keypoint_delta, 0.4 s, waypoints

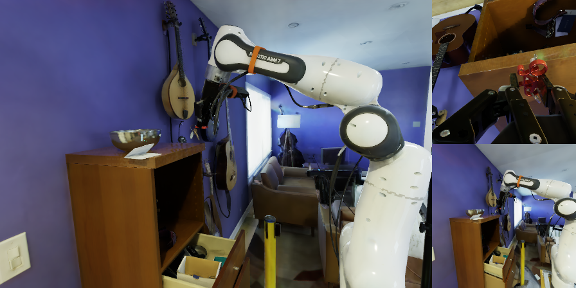R -53 23 836, -35 90 27, -60 2 -80, 27. Camera 715, -1 12 99, 100 4 0

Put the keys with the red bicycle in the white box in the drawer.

R501652448490509453530509492
